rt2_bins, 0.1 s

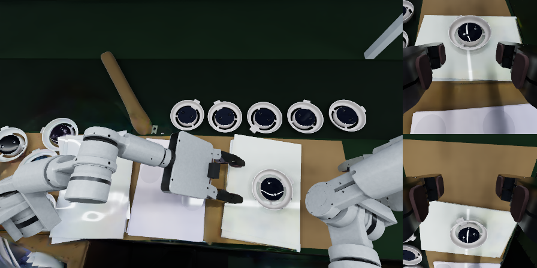R 371 -611 127, -2 0 -100, -100 0 2, 101. L 376 -256 132, -6 -68 -73, -99 11 -3, 102. Camera 280 -169 825, 35 6 -93, 4 -100 -5

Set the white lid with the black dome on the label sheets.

0 128 128 128 128 128 128 0 126 104 118 118 131 128 0
